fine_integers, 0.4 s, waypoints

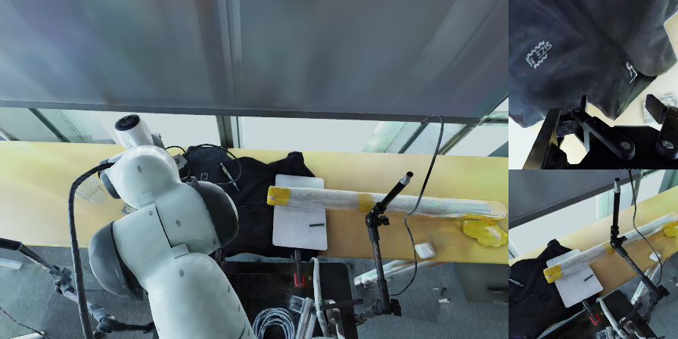R 594 376 110, -2 -2 -100, -79 62 0, 84. Camera 145 13 1029, 50 3 -87, 6 -100 0
59370,37622,10993,13639,-28046,107,8366

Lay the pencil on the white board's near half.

61330,30883,11291,12595,-28686,16,4413
